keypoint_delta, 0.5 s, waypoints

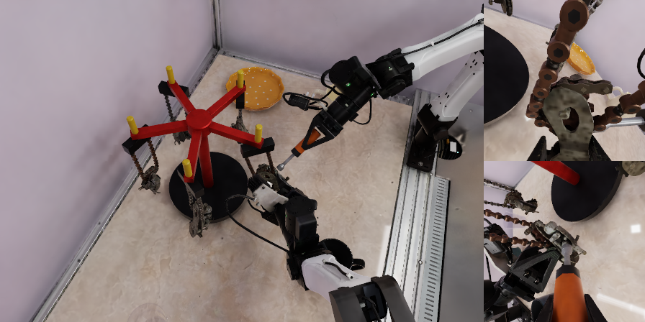R 163 705 515, -66 62 -42, 27 72 64, 24. L 83 767 441, -24 27 93, 69 -63 35, 35. Camera 885, 0 83 55, 100 0 0

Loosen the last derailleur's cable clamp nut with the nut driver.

R494506496500513521496482479 L500499500475520489523477513
